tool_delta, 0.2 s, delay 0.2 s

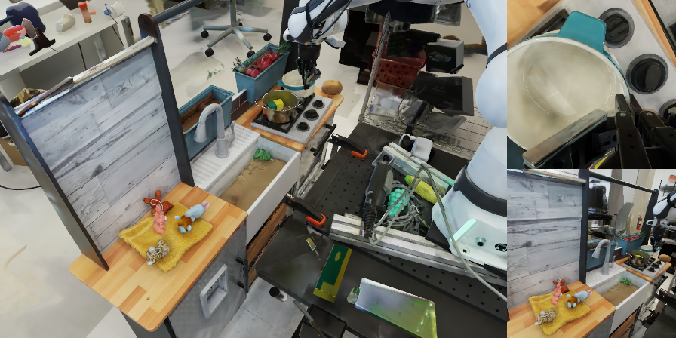R 193 700 1129, 3 100 -2, 42 -3 -91, 5. Camera 926, 0 71 71, 100 0 0

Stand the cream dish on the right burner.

R499493520503498500495
